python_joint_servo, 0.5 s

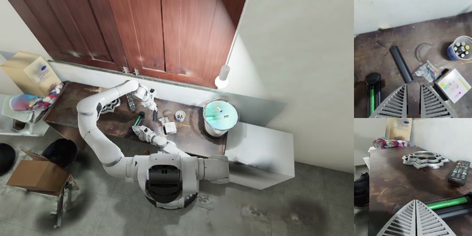R joints -77 -1 -52 -71 5 -7 4, 461 304 38, 54 76 -37, 81 -58 0, 0. L joints -5 48 100 -96 -133 57 43, 537 134 181, 20 -13 -97, -43 -90 3, 23. Camera -200 -41 1403, 49 0 -87, 2 -100 1
right.servo_j([-1.346, -0.012, -0.914, -1.234, 0.087, -0.114, 0.065])
right.gripper.move(0.000)
left.servo_j([-0.096, 0.830, 1.744, -1.667, -2.321, 0.994, 0.751])
left.gripper.move(0.023)

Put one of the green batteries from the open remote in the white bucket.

right.servo_j([-1.345, -0.013, -0.914, -1.225, 0.087, -0.110, 0.067])
left.servo_j([-0.019, 0.797, 1.766, -1.276, -1.922, 1.196, 0.318])
